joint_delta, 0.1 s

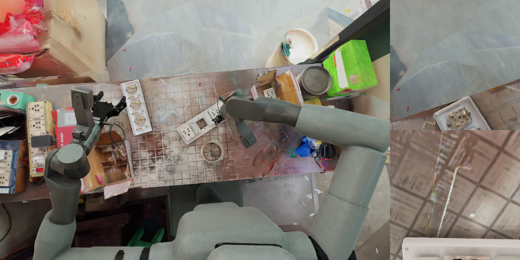R joints 101 22 -119 -91 -26 -50 44, 395 -49 30, 2 9 -100, -50 86 7, 7. L joints 13 65 -21 -125 -80 55 12, 467 330 195, 78 -23 -58, -28 -96 0, 70. Camera 266 72 927, 10 -2 -100, -7 -100 1

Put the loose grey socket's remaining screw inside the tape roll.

R497499498501505503501494
